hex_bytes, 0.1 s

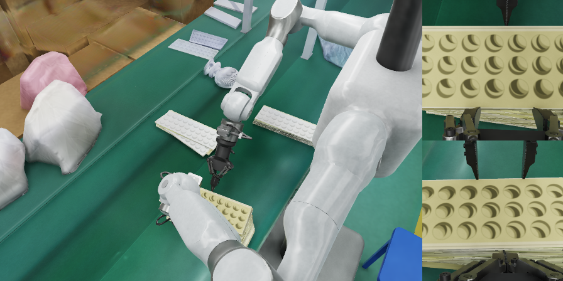R 6 930 560, -25 78 -57, -92 0 40, 0. L -39 923 455, 12 95 28, 92 0 -40, 63. Camera 1031, 0 76 65, 100 0 0

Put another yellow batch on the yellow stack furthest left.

7F18007C4800800800FFF7D58037DB8008008004CF
